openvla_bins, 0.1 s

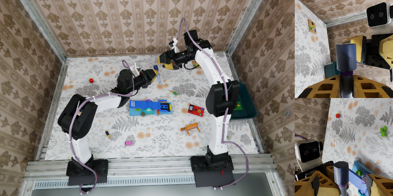R 74 -173 901, -83 19 52, 55 18 82, 56. L 43 -124 901, 83 -45 34, 17 -38 -91, 12. Camera 939, -2 -49 -87

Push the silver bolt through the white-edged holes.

128 128 128 128 128 128 154 128 128 128 127 128 128 0
